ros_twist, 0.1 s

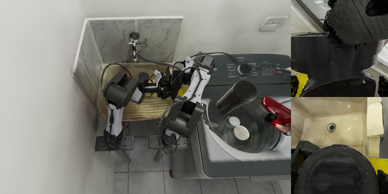R 302 -207 371, 51 36 -78, 9 -93 -36, 87. L 276 -182 321, 4 -100 -7, -90 -6 43, 90. Camera -184 -5 1088, 47 -3 -88, -3 -100 1

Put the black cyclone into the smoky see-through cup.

right_twist: {linear: {x: 0.037, y: -0.061, z: 0.062}, angular: {x: 0.03, y: 0.04, z: 0.01}}
right_gripper: {position: 0.063}
left_twist: {linear: {x: 0.000, y: 0.000, z: 0.000}, angular: {x: 0.00, y: 0.00, z: 0.00}}
left_gripper: {position: 0.090}
